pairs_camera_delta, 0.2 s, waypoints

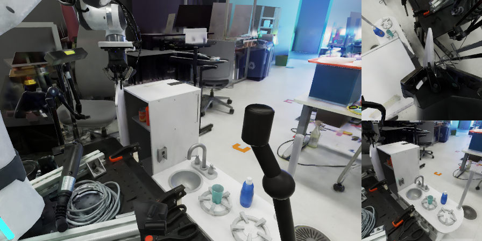R -275 -152 950, 7 100 1, -98 7 -17, 11. Camera 677, 0 -91 -42

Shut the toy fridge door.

position x=+31 y=+0 z=+14 rotation rx=-0.3 ry=-14.2 rz=-7.2 grip=-11
